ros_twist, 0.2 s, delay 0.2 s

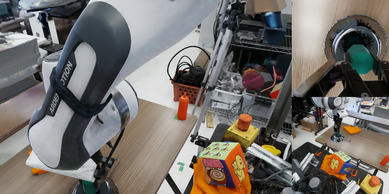R 540 163 60, 0 0 -100, 95 30 0, 37. Camera 225 402 563, 44 -71 -55, -85 -53 0

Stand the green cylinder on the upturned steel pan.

twist: {linear: {x: 0.000, y: 0.000, z: 0.000}, angular: {x: 0.00, y: 0.00, z: 0.00}}
gripper: {position: 0.000}
